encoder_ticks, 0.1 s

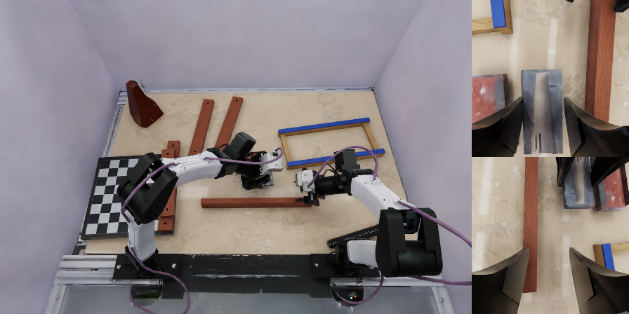R joints 1 74 33 -31 -55 -88, 227 -179 80, 15 83 -54, 96 0 26, 56. L joints -45 111 69 -10 26 35, 284 -62 60, 8 -71 -70, -100 -5 -7, 51. Camera -159 -1 963, 51 2 -86, 0 -100 -3
2062,2886,2421,1693,1421,1051,56,1530,3307,2835,1934,2344,2441,51

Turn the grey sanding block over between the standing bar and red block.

2062,2886,2421,1693,1421,1051,56,1541,3348,2827,1944,2359,2452,11
